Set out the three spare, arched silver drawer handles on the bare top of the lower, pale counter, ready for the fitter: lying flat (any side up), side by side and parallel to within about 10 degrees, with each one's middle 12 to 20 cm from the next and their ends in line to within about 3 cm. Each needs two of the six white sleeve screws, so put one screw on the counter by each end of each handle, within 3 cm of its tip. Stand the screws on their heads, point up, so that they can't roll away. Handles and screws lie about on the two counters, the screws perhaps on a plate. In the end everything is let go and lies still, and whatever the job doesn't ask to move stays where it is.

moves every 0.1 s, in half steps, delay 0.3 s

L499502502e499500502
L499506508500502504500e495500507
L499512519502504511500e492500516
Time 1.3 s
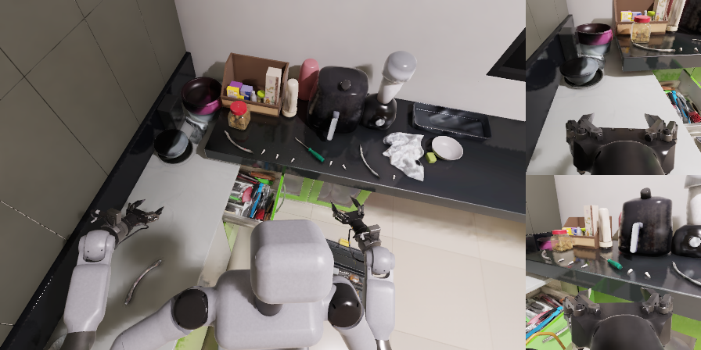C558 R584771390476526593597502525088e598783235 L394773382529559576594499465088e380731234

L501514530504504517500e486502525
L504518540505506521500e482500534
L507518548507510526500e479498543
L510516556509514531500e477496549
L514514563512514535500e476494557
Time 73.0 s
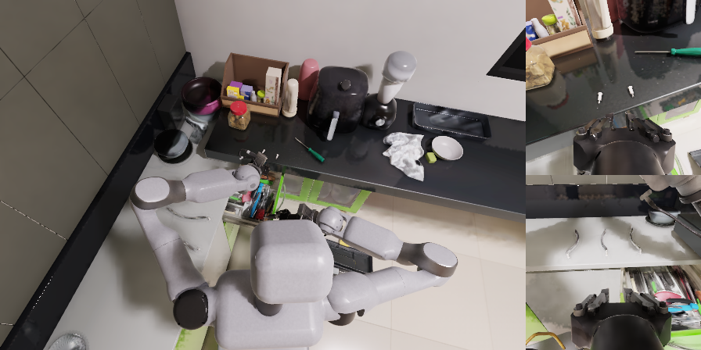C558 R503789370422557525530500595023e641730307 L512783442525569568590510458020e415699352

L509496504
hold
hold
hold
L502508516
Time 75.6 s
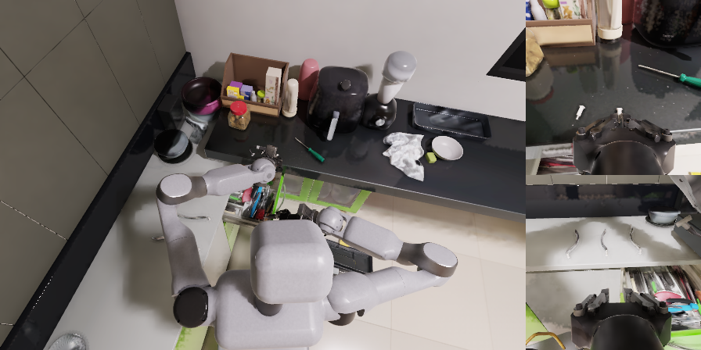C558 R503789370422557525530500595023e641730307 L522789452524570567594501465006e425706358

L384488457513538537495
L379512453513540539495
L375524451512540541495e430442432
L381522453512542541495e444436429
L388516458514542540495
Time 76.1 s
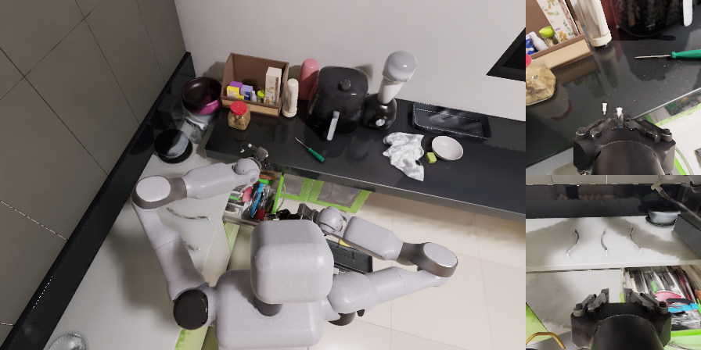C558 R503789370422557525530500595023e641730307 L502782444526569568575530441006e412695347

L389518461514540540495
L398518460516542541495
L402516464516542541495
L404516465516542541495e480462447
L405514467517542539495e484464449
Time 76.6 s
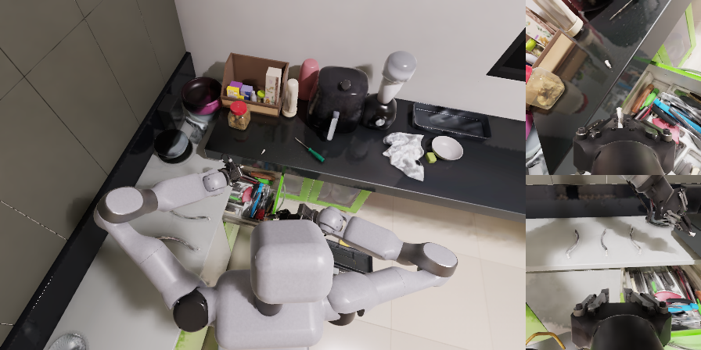C558 R503789370422557525530500595023e641730307 L476787435526570567534558426006e399684333

L404516465516542541495
L404518465518542541495
L406516465519542540495
L406516465519540540495
L405514467519540540495
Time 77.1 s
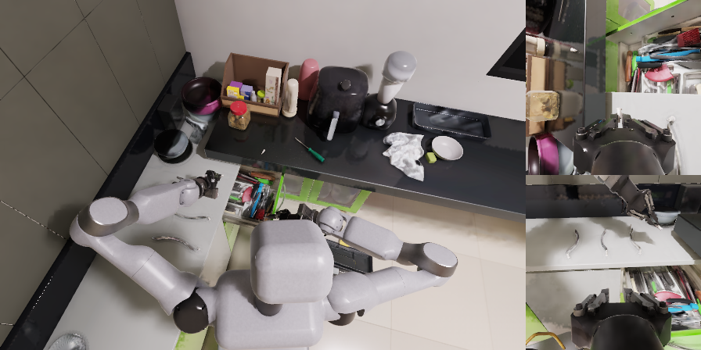C558 R503789370422557525530500595023e641730307 L453790426528569567478573435006e393677320

L407514468519540540495
L403514468521540538495
L402516466520540538495
L397518462519540540495
L396516464521540540495
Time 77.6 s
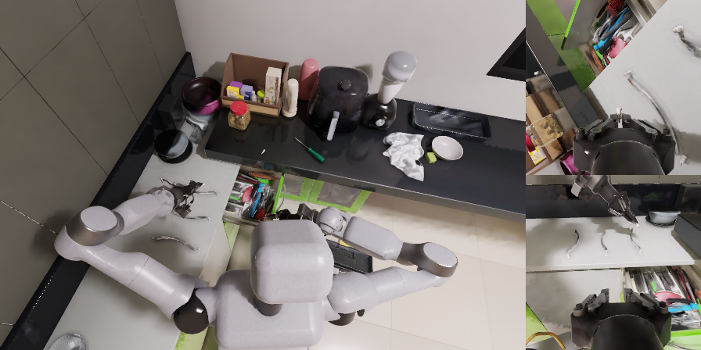C558 R503789370422557525530500595023e641730307 L431794418531567568431565468006e391673311

L391518462523538539495
L388518458523538539495
L385522453521538538495
L383522452523540539495
L401544461520534536495
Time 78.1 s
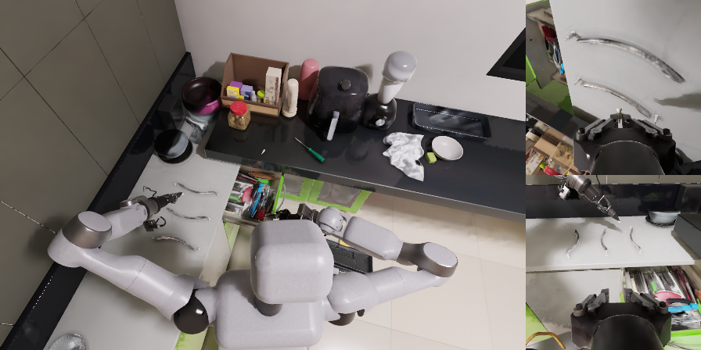C558 R503789370422557525530500595023e641730307 L406798407535564568407534516006e389673307

L423562472517530533495
L461562485510520519495e462558487
L482552497505510510495e459556473
L497528507505502504495
L499516508
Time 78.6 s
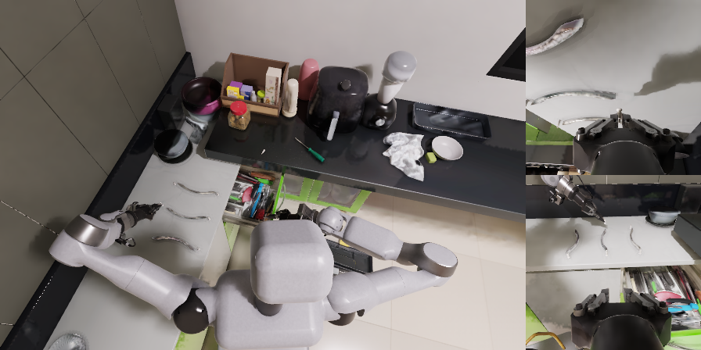C558 R503789370422557525530500595023e641730307 L386810397538564567412502548006e384681308

L500508504502500501514e488516482
L497500503502500501512e488512480
L496494505503500499508
L498496506
L497498503
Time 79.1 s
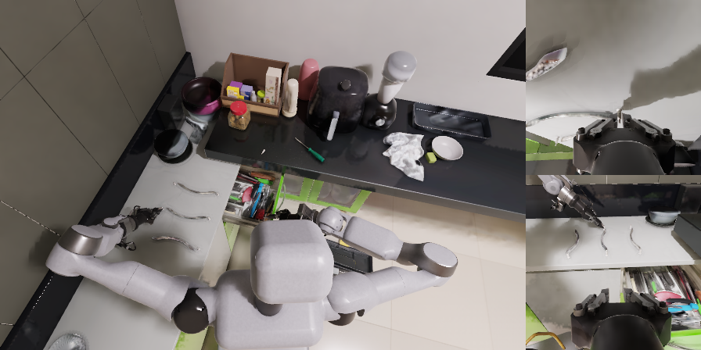C558 R503789370422557525530500595023e641730307 L386815398538563568413500549011e379688304

L499498504
L497498503
hold
hold
hold
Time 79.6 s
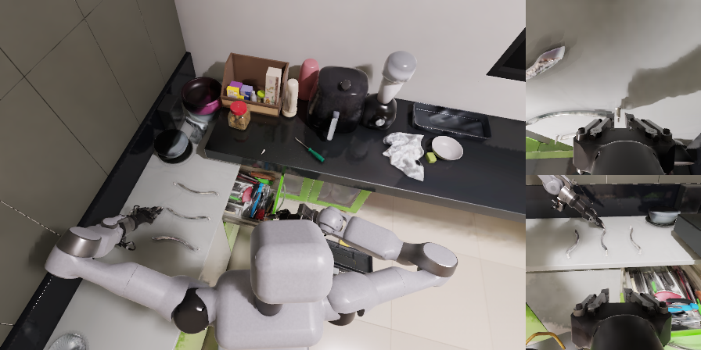C558 R503789370422557525530500595023e641730307 L386814398538563568413499549016e379688303

hold
L495476490497496497500
L491452479495492491500
L516438493488480480507
L541440510482468469507e512456464
L579454529479466462505e508474475
L595468543479464460500
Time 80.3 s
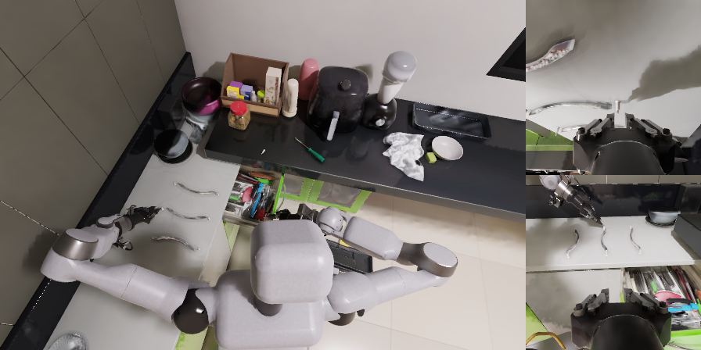C558 R503789370422557525530500595023e641730307 L385807396537564568409509541018e380684300

L604474547479464460500
L603478544477464459500
L601480544477464459500
L599480543477464459500
L598482540477464459500
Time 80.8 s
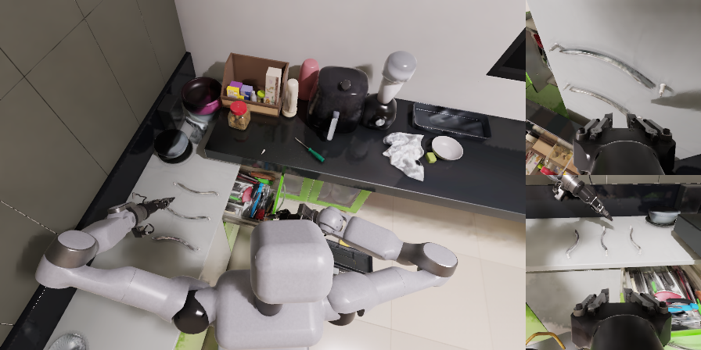C558 R503789370422557525530500595023e641730307 L405799406535564568412547502023e381680297

L596482540477464461500
L594484539477466461496
L594484539477466459500
L592486540475464460496
L592484538475464460500
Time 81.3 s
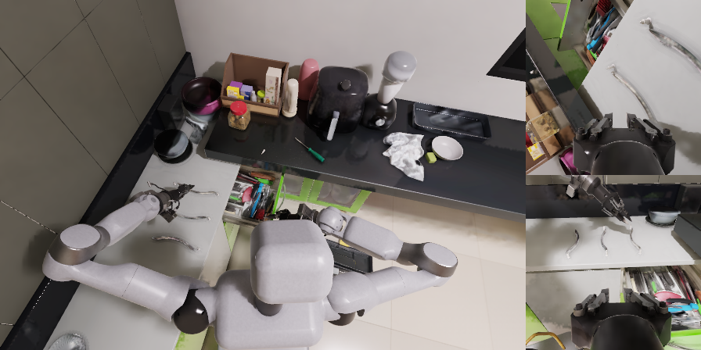C558 R503789370422557525530500595023e641730307 L425795416535565567438570464022e382682302

L592482540477464461500
L590486539476462463500
L589486541476462463500
L591484542477464461500
L588484543477464461500
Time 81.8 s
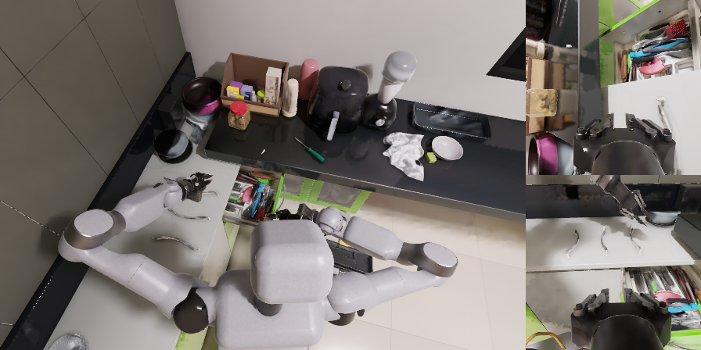C558 R503789370422557525530500595023e641730307 L449791428536567565490572431019e387684316

L587484541476462463500
L588484543476462463500
L591482542477462461500
L587482542477462461500
L587484542475462460500
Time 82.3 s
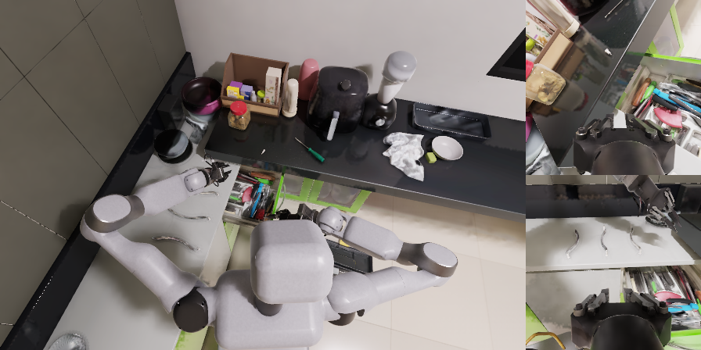C558 R503789370422557525530500595023e641730307 L469788437537569563536552423019e393687328

L586484544476462463500
L585484542478464463500
L567488531483472472500
L549492523486480480500
L525496512494490489500
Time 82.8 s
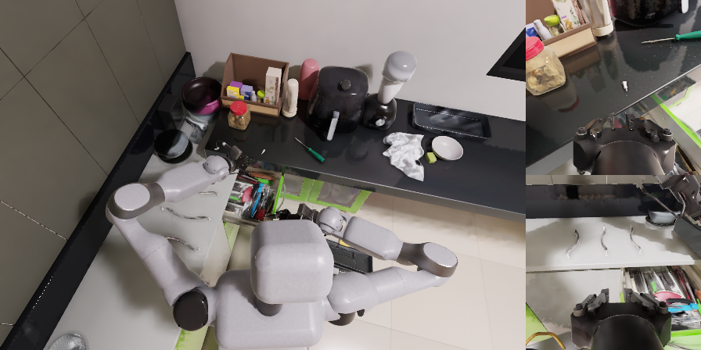C558 R503789370422557525530500595023e641730307 L494783448539569561578511438019e403693341

L509500506
Le506494502
Le506492500
hold
hold
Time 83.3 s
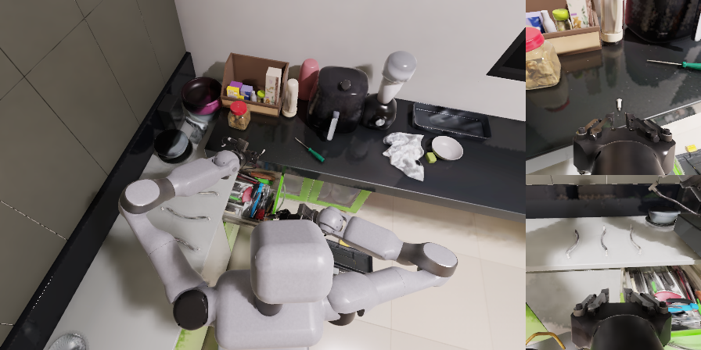C558 R503789370422557525530500595023e641730307 L500782451540569561584500446019e408696346

hold
L511508511501502498500
L520516525503502497500
L523526535508500497500
L526530538509500495500
L518530526
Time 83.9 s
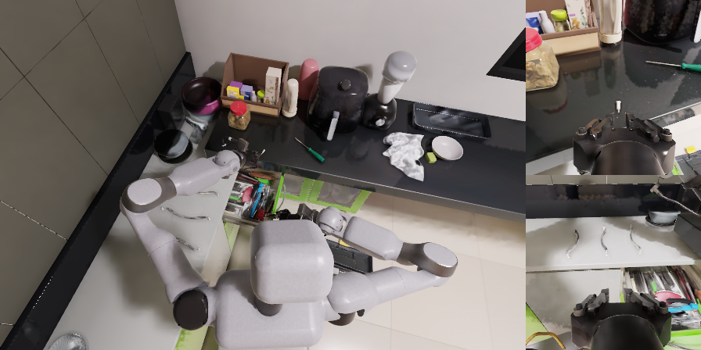C558 R503789370422557525530500595023e641730307 L502783454541567561583500445019e410697348

L509524516
L505516510
L504514506
L501508503500500500481
L500504500500500500481
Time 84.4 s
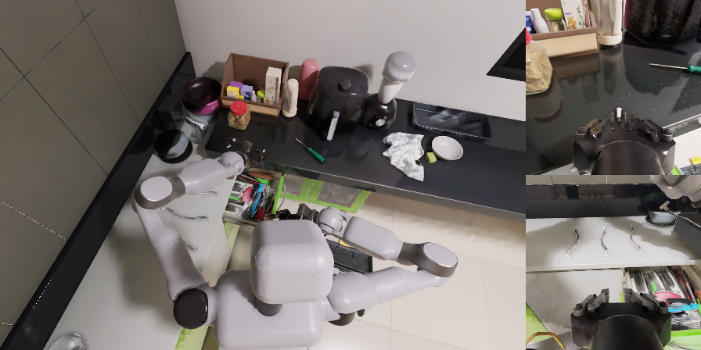C558 R503789370422557525530500595023e641730307 L506789460543564564583500445019e414702352

L498504499500500500491
L498504499500500500495
L499504497500500500495
L499502497500500500495
hold
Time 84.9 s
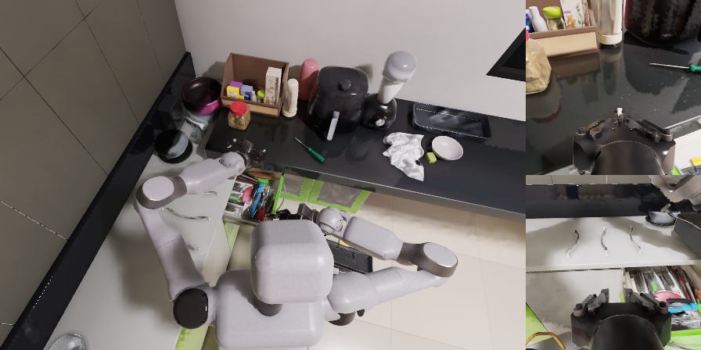C558 R503789370422557525530500595023e641730307 L506789460543564564583500445006e415702352

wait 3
L496478494502504505495
L493452491505508510495
L465440474514520520495
L438446456521530530495
L407484440520532536495
L400506433521536538494
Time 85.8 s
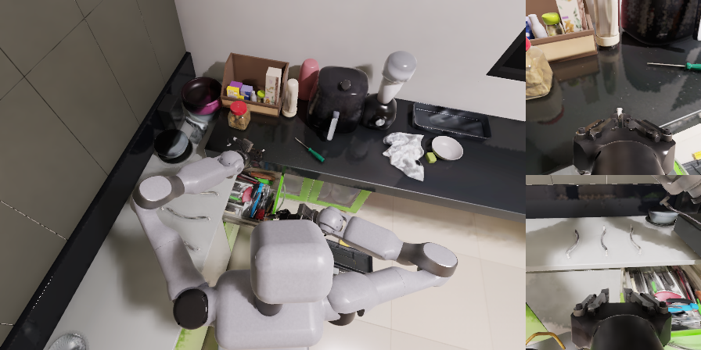C558 R503789370422557525530500595023e641730307 L503783457543564564578510438006e411697348

L395518427521538540494
L395516427521536540494
L400514427521536538494
L402514427521538538494
L404514426521538538494
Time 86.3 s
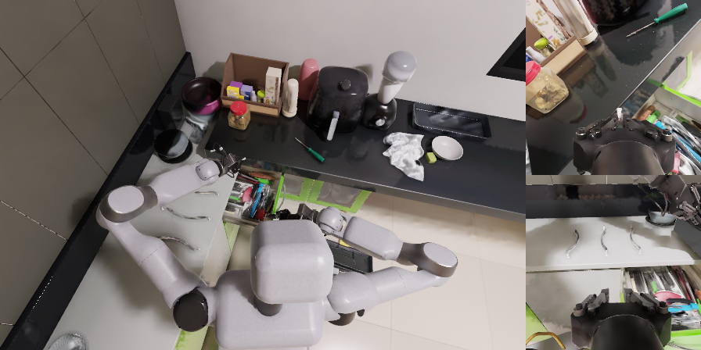C558 R503789370422557525530500595023e641730307 L479783443540566563548544424006e398688333

L406512427522538537495
L408514428520538536495
L408514428520536538495
L408512428521538538495
L410512428522538537495
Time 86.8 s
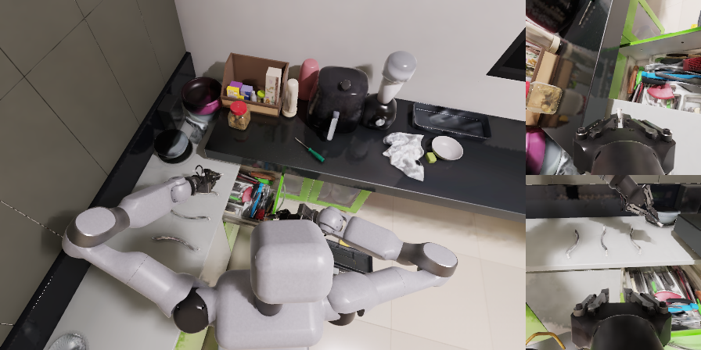C558 R503789370422557525530500595023e641730307 L451788423539568563493570429006e385683310

L409512430523536535495e479498412
L411510431522538537495e491490419
L409512430522538537495
L407514429522538537495
L405516429520538536495
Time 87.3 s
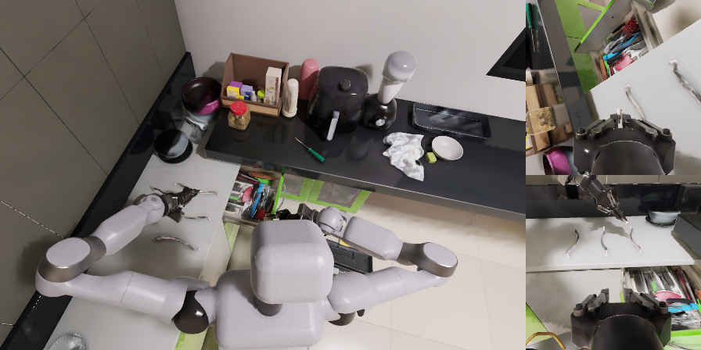C558 R503789370422557525530500595023e641730307 L428792404538568563444571456006e378682290

L402516432521538538495
L397518434523536539495
L400518431521538538495
L398520430520538538495
L397518434521538538495
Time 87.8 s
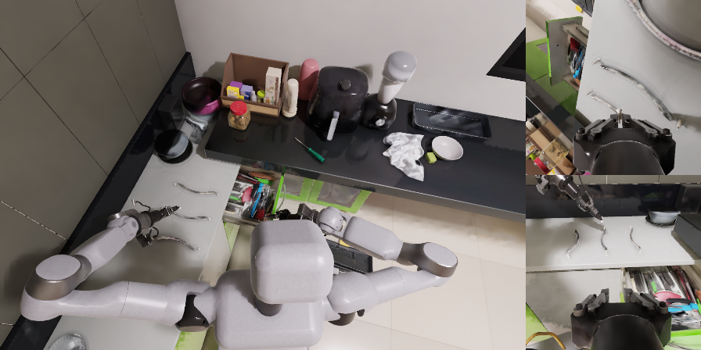C558 R503789370422557525530500595023e641730307 L409795388539567563416554494006e380677279

L397520434521538538495
L397522434521538538495
L420542452519532533495
L443562465513526527495
L474558483509516516495
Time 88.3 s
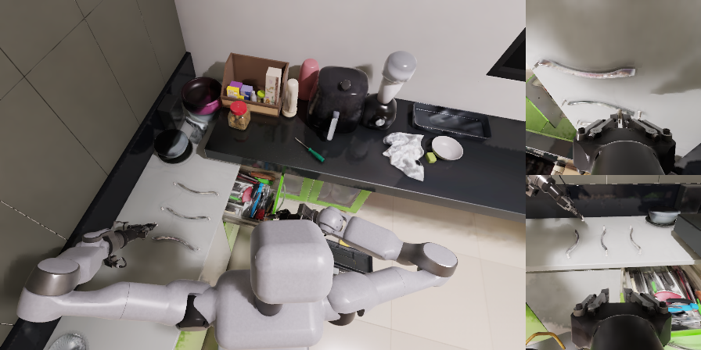C558 R503789370422557525530500595023e641730307 L384800368539568562410515541006e381675278

L486546499505508509495e475548482
L496528505e480538475
L494514510
L493504508502498501514
L496500505502500501512
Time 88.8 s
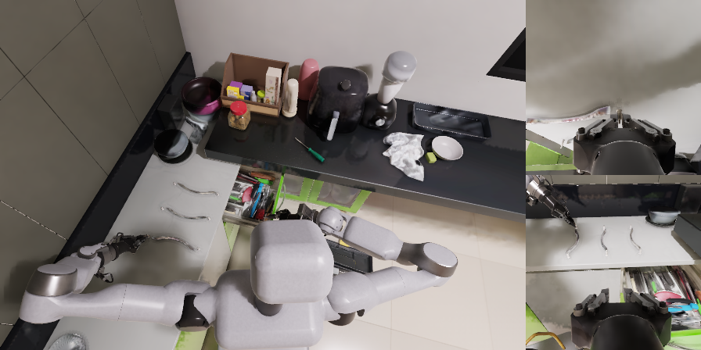C558 R503789370422557525530500595023e641730307 L378814363539569561416501554006e377683277

L494496504501500503509
L496496505
L497496503
L499498504
L497498503
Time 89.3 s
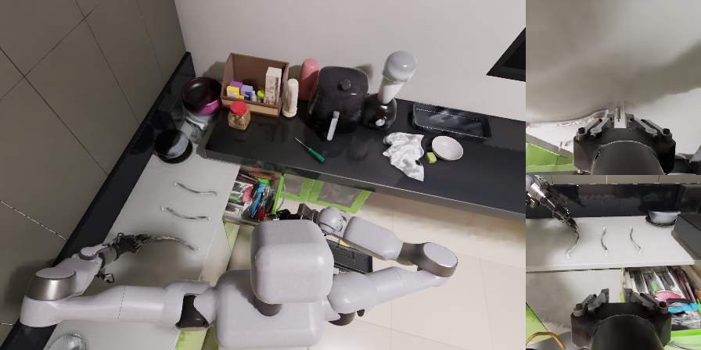C558 R503789370422557525530500595023e641730307 L377815363539568562416500553016e376685276

L497498503
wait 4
L494478493
L491456486
L483428472500500500521
L481414460499500497521e534442462
L474414457500500500526e535450449
L474420462502498501515
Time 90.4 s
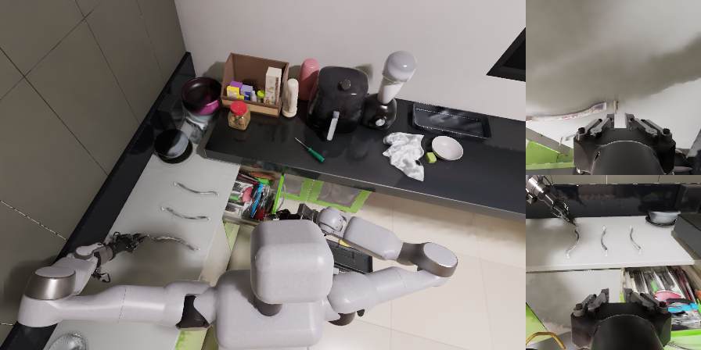C558 R503789370422557525530500595023e641730307 L375808362539568562416499554020e378680275

L479442470500498500509
L487462478e515488463
L494482489e503502469
L498492499
hold
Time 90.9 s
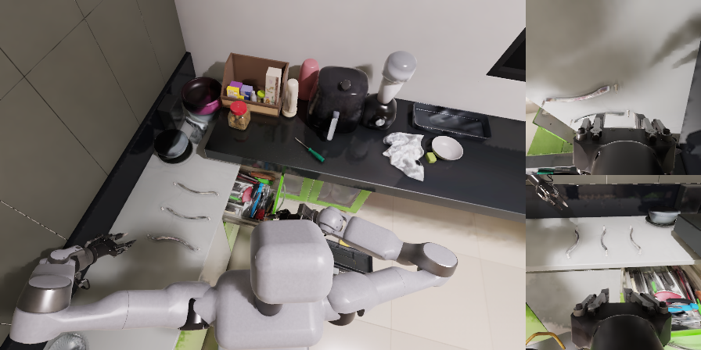C558 R503789370422557525530500595023e641730307 L370789352539569561416500554049e386669267

hold
hold
hold
hold
hold
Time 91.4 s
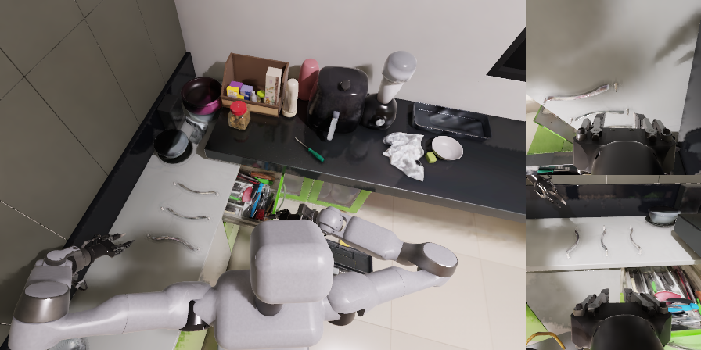C558 R503789370422557525530500595023e641730307 L369787352539569562415500553049e387669264

hold
hold
hold
hold
hold
